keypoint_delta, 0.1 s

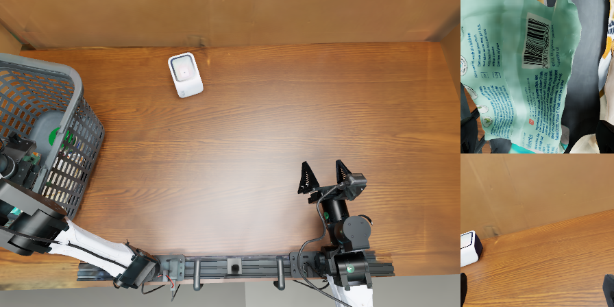R 237 715 199, -15 3 99, 94 32 13, 99. L -611 819 197, -24 97 1, 96 24 -17, 78. Camera 902, 0 95 31, 100 0 0

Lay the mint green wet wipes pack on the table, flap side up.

R500500500 L493491499503502507495498508
